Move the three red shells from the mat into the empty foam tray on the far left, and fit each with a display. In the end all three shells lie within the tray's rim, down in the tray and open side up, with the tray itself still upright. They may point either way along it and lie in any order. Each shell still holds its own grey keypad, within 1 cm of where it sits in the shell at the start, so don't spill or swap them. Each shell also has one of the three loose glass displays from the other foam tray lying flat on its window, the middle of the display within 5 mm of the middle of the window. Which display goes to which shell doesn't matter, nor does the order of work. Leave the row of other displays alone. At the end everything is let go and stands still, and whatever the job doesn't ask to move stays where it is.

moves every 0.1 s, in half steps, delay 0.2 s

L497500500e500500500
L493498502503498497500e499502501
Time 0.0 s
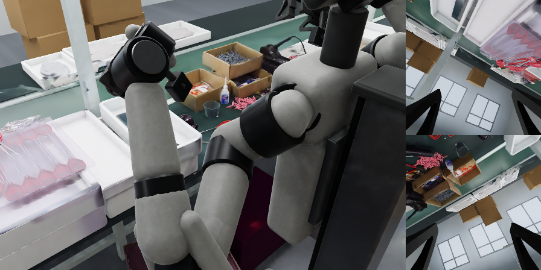C536 R557578490449563558414459469089e644604440 L458577409452563561457543421089e494604315

L483498501507494493500e496504504
L473496500510490490500e495508506
L463494498512486487500e493510507
L456496500516484482500e490512510
L449498499518482478500e489516512
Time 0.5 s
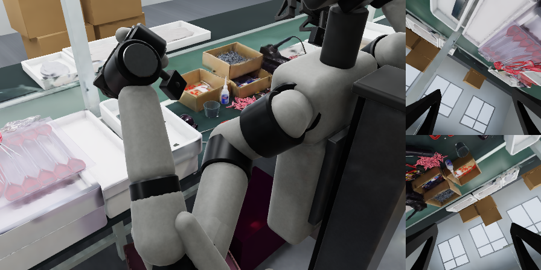C536 R557578490449563558414459469089e644604440 L454578409454564561464549421089e493605315

L445498498519482477500e486518515
L441500499520480475500e484518518
L436506501522478471500e484520520
L435512505523478467500e481522523
L434516509521478465500e478522526
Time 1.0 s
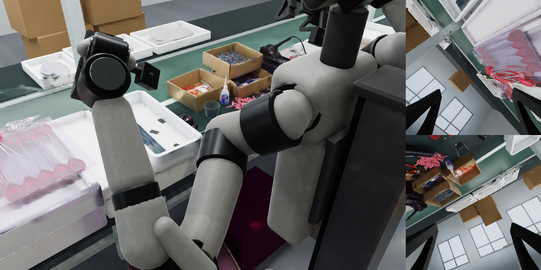C536 R557578490449563558414459469089e644604440 L440580409458565563489565425089e490609319

L437522515523478464500e477522531
L441526522521478462500e477522533
L446532529521480460500e476524538
L452534540518482460500e472522542
L461538548517484458500e472520545
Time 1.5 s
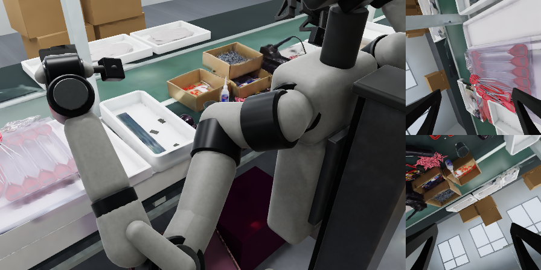C536 R557578490449563558414459469089e644604440 L425589413469567567528574439089e485614326

L472540559514486458500e472518548
L484540567511488459500e474516552
L499540578508490459500e472514556
L510538586507492460500e474510558
L523534593506496462500e474506560
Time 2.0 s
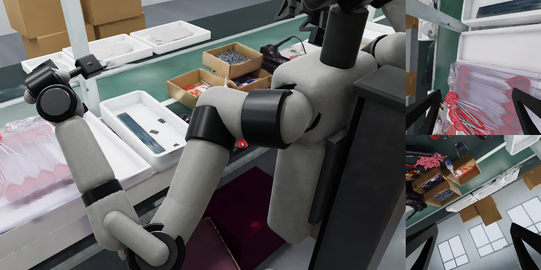C536 R557578490449563558414459469089e644604440 L418603428487569571562562452089e478619337

L535530595503498465500e475502562
L547524596499500469500e477498563
L559520596495502470500e477494563
L568514594493502475500e478490564
L577510588491504478500e482488563
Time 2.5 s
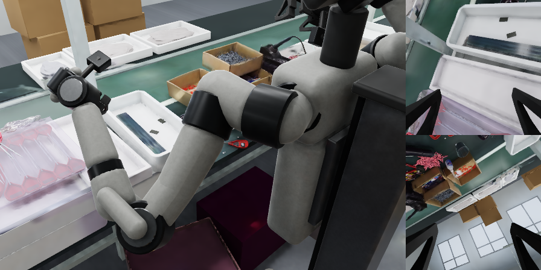C536 R557578490449563558414459469089e644604440 L428616452510570570580536453089e472620352

L584508580491506481500e484486561
L586506572490506485500e487484559
L586504563488506489500e489482556
L585502555488506492500e489480553
L582502547487506493500e492478550
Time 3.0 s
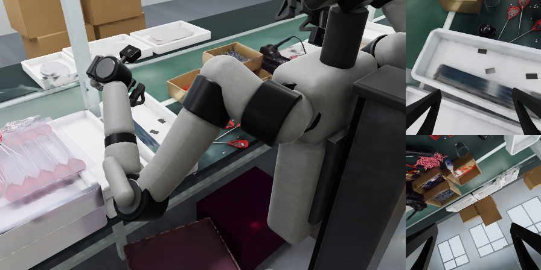C536 R557578490449563558414459469089e644604440 L449623472527574561583514446089e469618366

L576502538487506496500e493478546
L570500530489504498500e496480540
L562498522492504500500e496480534
L556500516492504500500e498482528
L543500513493502502500e498484526
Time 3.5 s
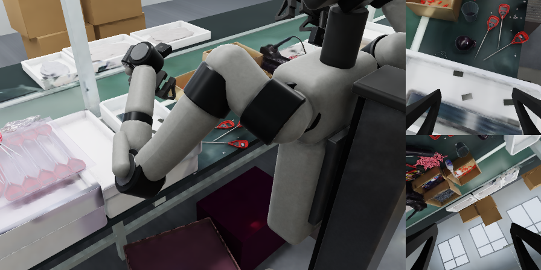C536 R557578490449563558414459469089e644604440 L470626481535580549580502440089e467613377

L533498512494502503500e499488521
L522496509e499490516
L512494505e499494510
L504494501e499496504
L500494503
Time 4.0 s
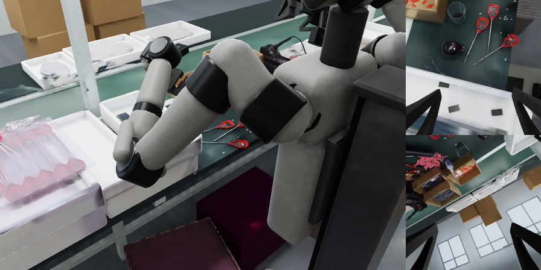C536 R557578490449563558414459469089e644604440 L480628483535583544579499438089e467611381

L500494503
L500494503
L500494503
L501496501
hold
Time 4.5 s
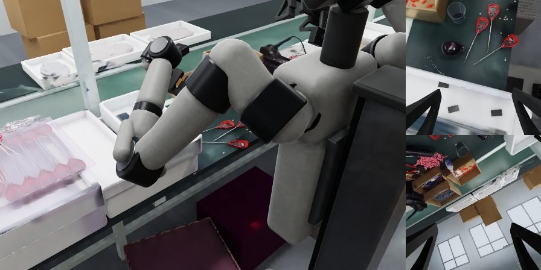C536 R557578490449563558414459469089e644604440 L480628483535583544579499439089e467611381

hold
hold
hold
L512510517500506503460
L525520532502510507460
L544536555505518513460
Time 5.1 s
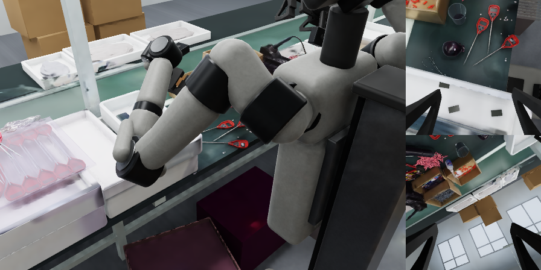C536 R557578490449563558414459469089e644604440 L480628483535583544579500438082e467610382

L554544572508522515461e519498550
L562556580508524515477e526502557
L562560580508526515492
L561570576509524514500
L558580570509524514500
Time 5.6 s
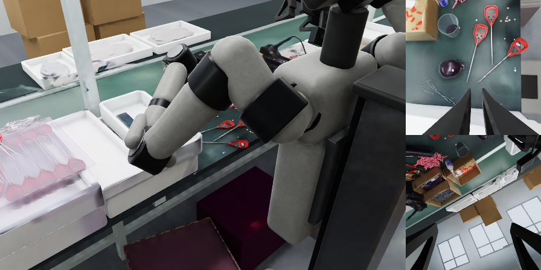C536 R557578490449563558414459469089e644604440 L493640498533585541566511426014e472611392

L552588562509520511500
L549600551507518510500
L540594540507516507500
L534588531504514504500
L524570525504510504500
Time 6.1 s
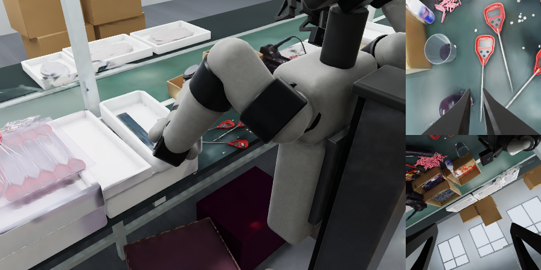C536 R557578490449563558414459469089e644604440 L505661513531585542549523416015e482616403

L522560520504508504500
L515532511
L509512503
hold
hold
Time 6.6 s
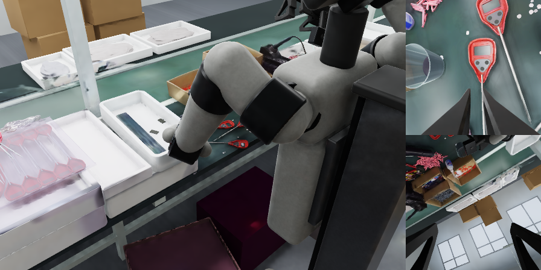C536 R557578490449563558414459469089e644604440 L510675518531585542543527414015e489619408

hold
L497512500
L496524499
L496532496
L494534495
L494524497
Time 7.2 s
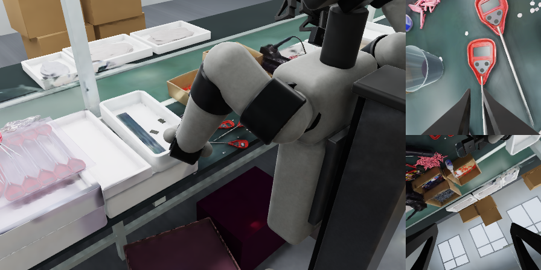C536 R557578490449563558414459469089e644604440 L511677518531585542541528413015e490619408

L497518500
L499514501
L497512500
L497506500499498499495
L497504500499498499495
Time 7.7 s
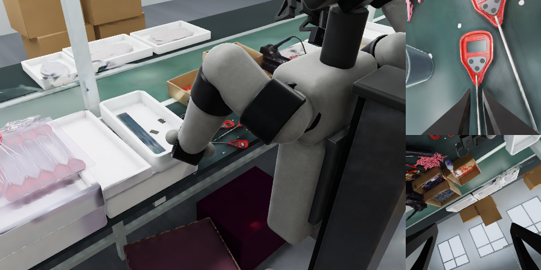C536 R557578490449563558414459469089e644604440 L510682518531585542541528413015e491620408

L499504499499498499495
L497504497499500499495
L497504497500500500495
L497504497
L497504497
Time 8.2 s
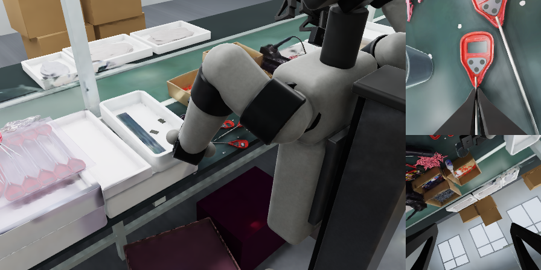C536 R557578490449563558414459469089e644604440 L510682518532585542542527413002e491620409

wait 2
L500484497
L500466497
L500446497
L500436497
L500436500
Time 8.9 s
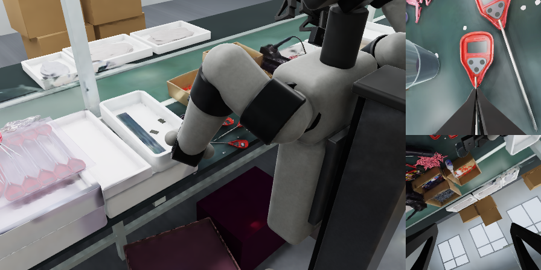C536 R557578490449563558414459469089e644604440 L510678518531585543543528414002e490620408

L497446497
L500474494
L500494494
L501504493
L501504493
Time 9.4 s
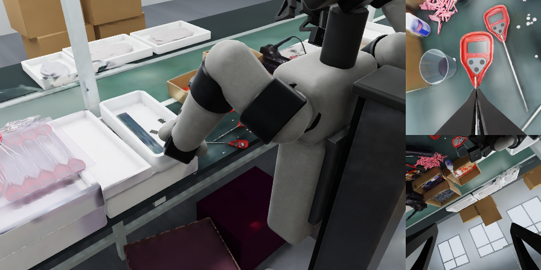C536 R557578490449563558414459469089e644604440 L510666519531584544542529414002e487617407

L501504493
hold
hold
hold
hold
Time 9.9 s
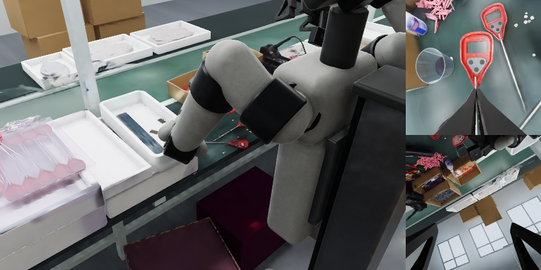C536 R557578490449563558414459469089e644604440 L510667518531585543542528414002e486617407

L494474503500490500500
L489450503500480500500
L475416504503466500500
L460404499501458501500
L436412487500452500500
L417424478501450501500
L393450463501448501500
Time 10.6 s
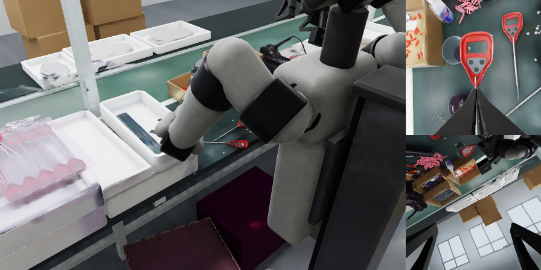C536 R557578490449563558414459469089e644604440 L504651517519585549564527428002e484615406

L374468454500450503500
L368488445500452503500
L368498442502452504500
L369502441502454504500
L370508440500454503500
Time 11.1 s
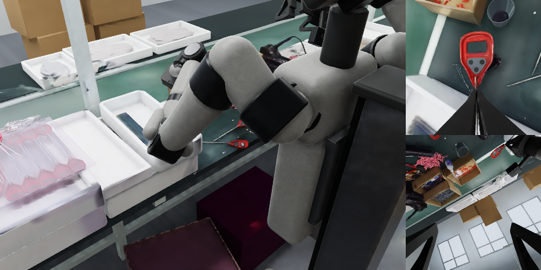C536 R557578490449563558414459469089e644604440 L477641506498585552588526460002e479613401

L368504440500452503500
L372502438500454503500
L373502439500454503500
L370504437500452503500
L373508437499454501500
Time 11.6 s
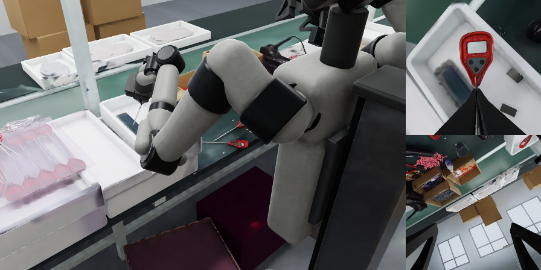C536 R557578490449563558414459469089e644604440 L446641492478585547596527497002e476616395

L376506439499454501500
L382508436500452503500
L392510437501450501500
L421522438501452501500
L450532442500456500500
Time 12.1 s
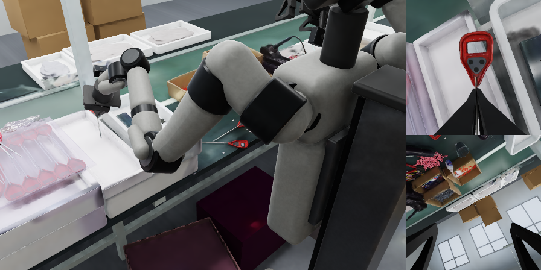C536 R557578490449563558414459469089e644604440 L414642475459585534589528536002e476616396

L487538455500464497500
L509542461500468497500
L510534477500480500500e545528525
L508528494500494500500
L504516504
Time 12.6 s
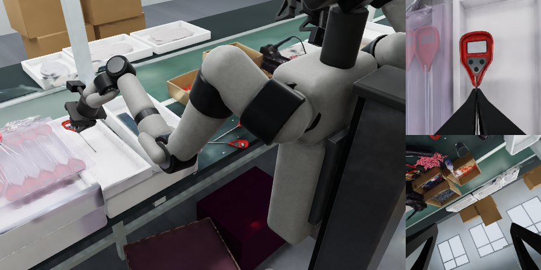C536 R557578490449563558414459469089e644604440 L405649462450585518572529563002e483621402

L501508501
hold
hold
hold
hold
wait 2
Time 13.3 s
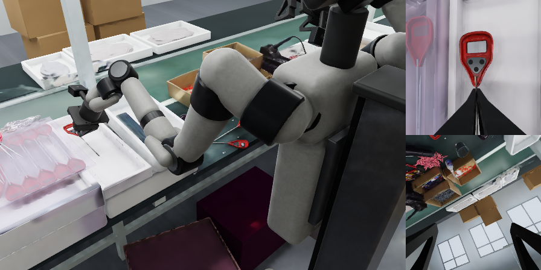C536 R557578490449563558414459469089e644604440 L406651462450585518571529564002e486623404

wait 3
L497512497
L493524493
L495532490
L498530493
L500522500
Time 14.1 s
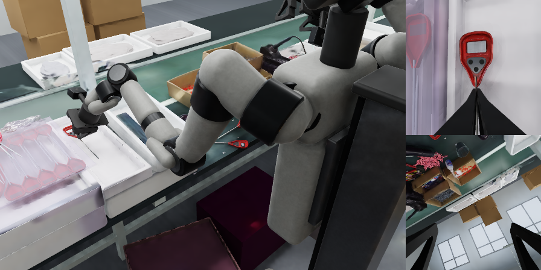C536 R557578490449563558414459469089e644604440 L405654462450585518572528564002e487624404

L500518500
L501512501e520506513
L501510501e519504515
L506506505501502499514
L506504505501502499514
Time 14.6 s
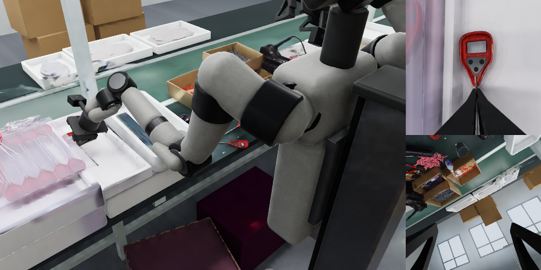C536 R557578490449563558414459469089e644604440 L404659460449584517571530564002e491626405

L501502501501502499511
hold
hold
hold
hold
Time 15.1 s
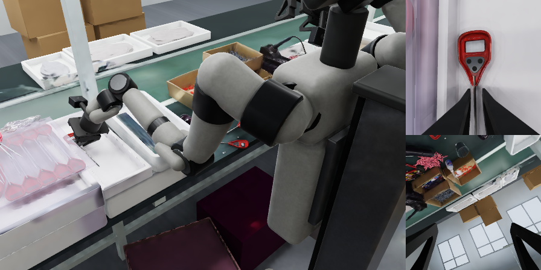C536 R557578490449563558414459469089e644604440 L405660461450585518571528564014e492626406

hold
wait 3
L500492500
L500484500
L500472500
L499458501
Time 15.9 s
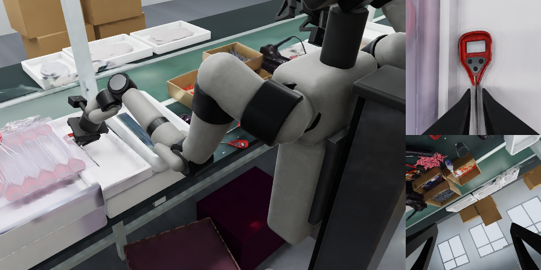C536 R557578490449563558414459469089e644604440 L405659461451585519572528564014e491626405

L492454506500508503508
L486458512501516501508e478488491
L484464520503530500506e474492481
L488464533506542500500
L514472529503546500500
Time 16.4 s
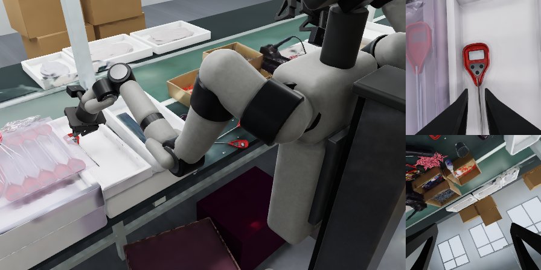C536 R557578490449563558414459469089e644604440 L404651463453585524578526557021e486624402

L541478527501548499500
L570488527500550497500
L583502517497550494500
L595508515496550493500
L601506515496550493500
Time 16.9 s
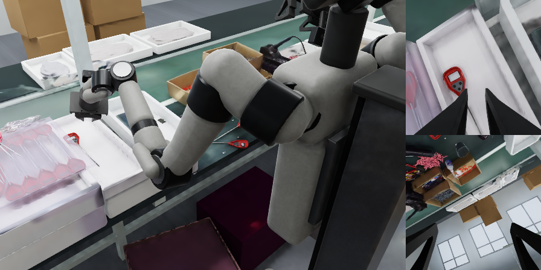C536 R557578490449563558414459469089e644604440 L413644472470585544595523521022e480624392

L604504515496550496500
L602504513496550496500
L602506513496548493500e477486463
L602504516496548493500e472476468
L594500514496548499500
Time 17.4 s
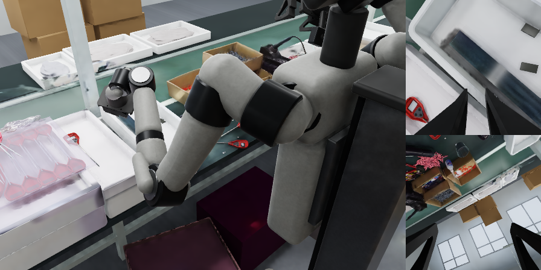C536 R557578490449563558414459469089e644604440 L440644477497587550596517476022e478626381

L590490518499548499500
L601496518497550494500
L603498519497550494500e476466502
L604496520497550494500e472456509
L593494521499548499500
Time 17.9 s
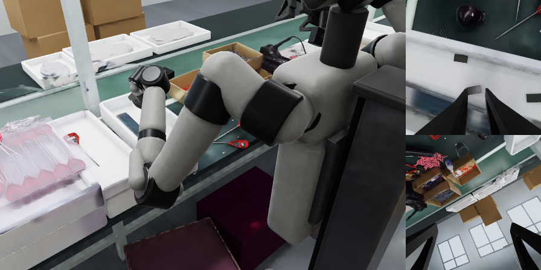C536 R557578490449563558414459469089e644604440 L467645481524588542576510436022e474622378

L591504522500548497500
L604514523497550494500e494472538
L609530527497552494500e498468550
L595538533500550500500
L586560537499546501500
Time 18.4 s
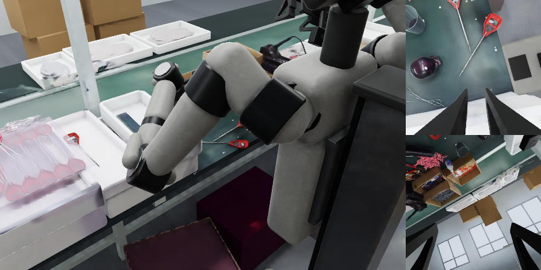C536 R557578490449563558414459469089e644604440 L494648484543587522540504409022e471616384

L592580533497548500500e530488574
L575586528496542502500e532486571
L552578529499532501500
L538560533501524501500
L539554525501522501500
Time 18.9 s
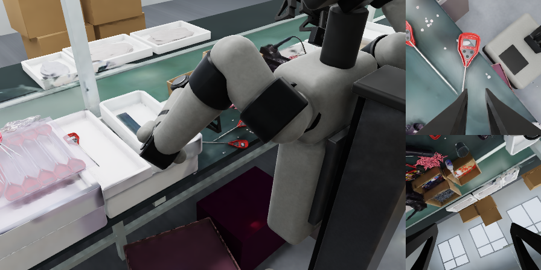C536 R557578490449563558414459469089e644604440 L513668489548588499501499400022e477612398

L528528517501512501500e520488535
L516506512e505486518
L502494510
L498494511
L500498508
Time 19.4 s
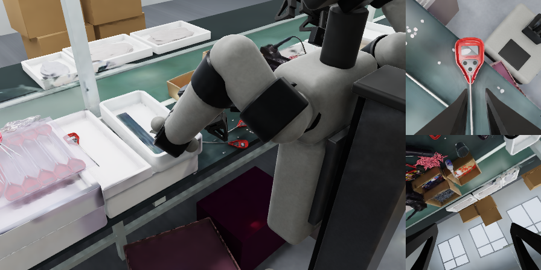C536 R557578490449563558414459469089e644604440 L519677492546588492487498401022e482612407

L500498508
L500498506
L500496506
L500498503
hold
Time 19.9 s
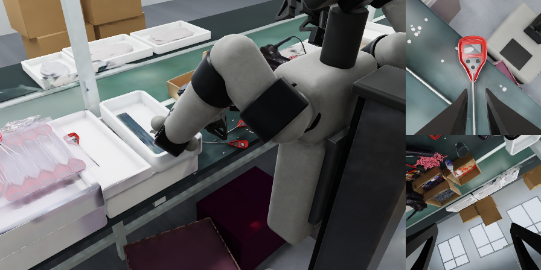C536 R557578490449563558414459469089e644604440 L518676493546588493488499401022e482612407

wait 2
L500512503
L499524504
L500530503
L504528501
L504524498e506492511
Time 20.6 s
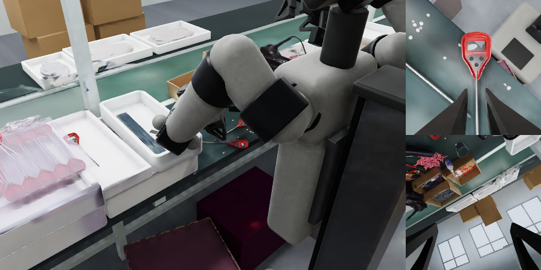C536 R557578490449563558414459469089e644604440 L518679494546589494489499401022e483611408

L504518498e503488511
L500512497
L503506500
L506504500500504500495
L504504498500504500495
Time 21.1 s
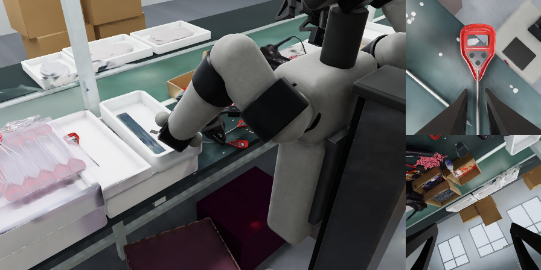C536 R557578490449563558414459469089e644604440 L517683494546588494490499401022e485611410

L503502497500502500494
L501502496500502500494
L498504496500502500495
L500502497500502500495
L500504497499500501495
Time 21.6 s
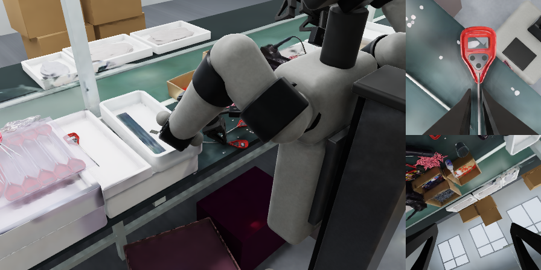C536 R557578490449563558414459469089e644604440 L518683494547588494489499401012e485611410

L498504496499500501495
hold
hold
hold
hold
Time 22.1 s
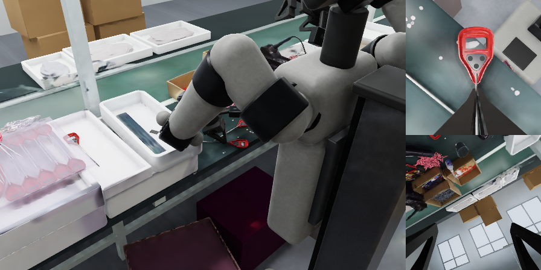C536 R557578490449563558414459469089e644604440 L518683494547588494488500401002e485611410

L500482500
L500466500
L496442502
L490432505
L489438506
L489446506e482460505
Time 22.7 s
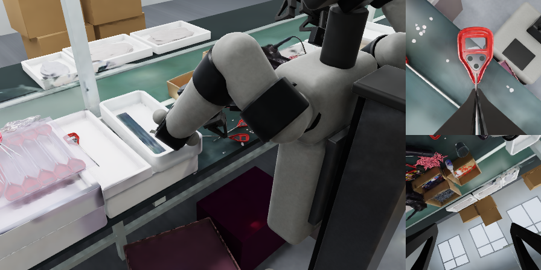C536 R557578490449563558414459469089e644604440 L519676495547588494488500401002e483609409

L493470502e487468505
L490488502
L494502500
L497504497
hold
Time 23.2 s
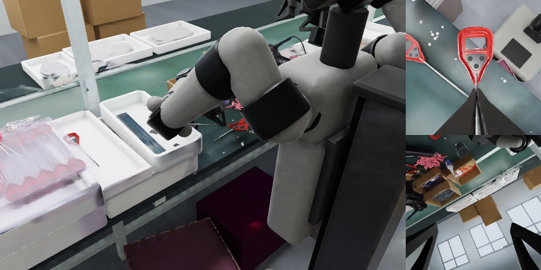C536 R557578490449563558414459469089e644604440 L517667496546589494487500401002e480603410

hold
hold
hold
hold
L497476503500496500500
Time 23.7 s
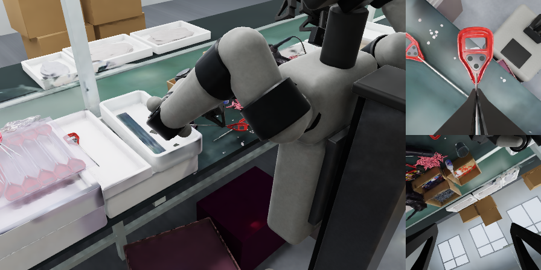C536 R557578490449563558414459469089e644604440 L517667496546589494488500401002e479602410

L493450507500492500500
L472414509501480501500
L452392510501468501500
L422406504501456501500e452442464
L408430499500450503500e456448459
L402460494499448504500
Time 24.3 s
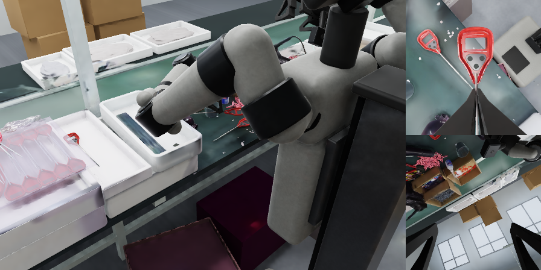C536 R557578490449563558414459469089e644604440 L512651497548588503506500400002e474597406

L409474492500448500500
L413486493500448500500
L413494490500448500500
L420500489500450500500
L422500490500450500500
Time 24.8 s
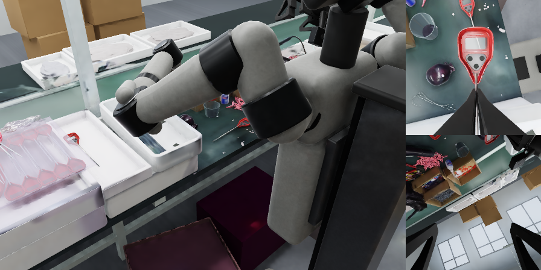C536 R557578490449563558414459469089e644604440 L489643496540589523550499414002e466591396

L423500491500448500500
L426500491503448500500
L427500490503450500500
L427502490500450500500
L426502491499448499500
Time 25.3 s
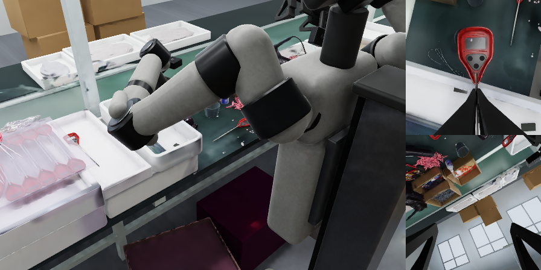C536 R557578490449563558414459469089e644604440 L470643494525589539584500445002e464595391

L430498495501450499500
L438498499503452497500
L436502495503450497500
L433504495501448499500
L432502497501450499500
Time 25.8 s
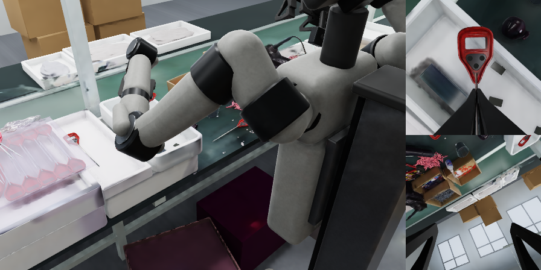C536 R557578490449563558414459469089e644604440 L449643491505589546599500488002e467603392

L430502495503450497500
L428502493501450499500
L429508483501450499500
L433512478503450497500
L442522457503454497500
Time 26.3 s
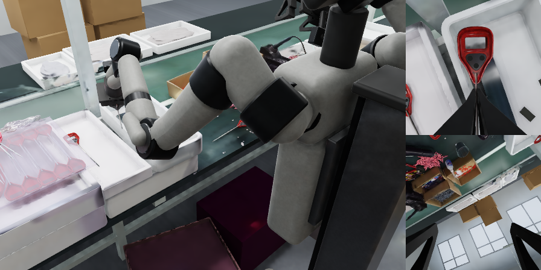C536 R557578490449563558414459469089e644604440 L429643487483589543594501534002e474611400

L454530441500458497500
L481536436501472496500
L498534435501482499500
L504530460500492500500
L498530479
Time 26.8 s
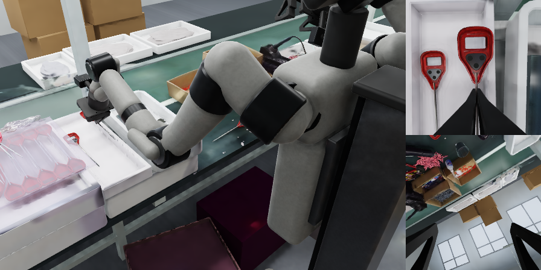C536 R557578490449563558414459469089e644604440 L417649474470588536577500564002e479617401

L497514497
L496500502
L496498502
L496498502
L496498502
